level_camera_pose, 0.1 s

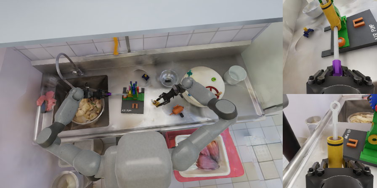R 108 1156 324, -72 59 -36, -39 9 92, 38. L -298 1199 430, 71 66 24, -4 38 -92, 22. Camera 1285, -1 94 34, 100 2 0
R527789331428559464461509592038 L425800357571566524496538408022

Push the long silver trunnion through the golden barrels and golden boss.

R527789331428559464461508592000 L427800357571566524496538408000
